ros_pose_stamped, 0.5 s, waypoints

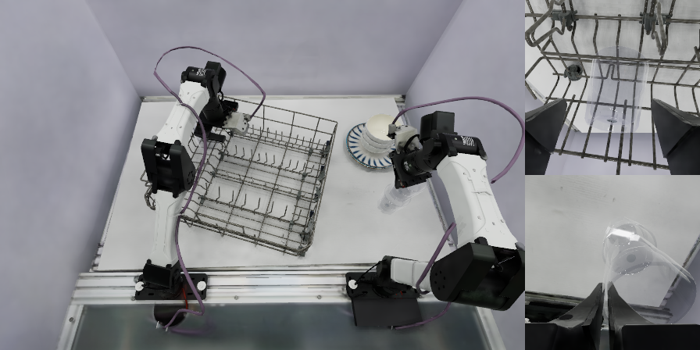R 249 -348 180, 35 3 -94, 26 -96 7, 6. L 491 212 141, 14 -9 -99, -94 30 -16, 87. Camera -111 43 856, 50 0 -87, -1 -100 0
right_pose: {position: {x: 0.2494, y: -0.3477, z: 0.1798}, orientation: {x: 0.975, y: 0.134, z: 0.178, w: 0.011}}
right_gripper: {position: 0.0058}
left_pose: {position: {x: 0.4914, y: 0.2122, z: 0.1410}, orientation: {x: -0.586, y: 0.806, z: -0.080, w: 0.030}}
left_gripper: {position: 0.0873}

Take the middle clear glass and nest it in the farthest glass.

right_pose: {position: {x: 0.2563, y: -0.3490, z: 0.1685}, orientation: {x: 0.975, y: 0.124, z: 0.185, w: 0.015}}
right_gripper: {position: 0.0000}
left_pose: {position: {x: 0.4992, y: 0.2391, z: 0.1152}, orientation: {x: -0.590, y: 0.803, z: -0.078, w: 0.029}}
left_gripper: {position: 0.0880}
